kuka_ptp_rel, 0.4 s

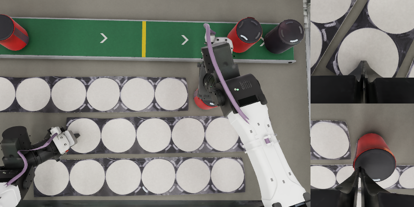R joints 18 117 106 -60 7 17, 422 -182 125, 32 -1 -95, -2 -100 0, 5. L joints 1 85 26 7 46 45, 283 207 21, 43 -71 -55, -86 -51 0, 0. Camera 303 -12 878, 10 -3 -99, 1 -100 3

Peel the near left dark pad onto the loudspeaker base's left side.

R: PTP_REL {A1 -0.02, A2 -0.41, A3 -1.52, A4 1.10, A5 0.00, A6 -0.01}
R: GRIP(0.0)
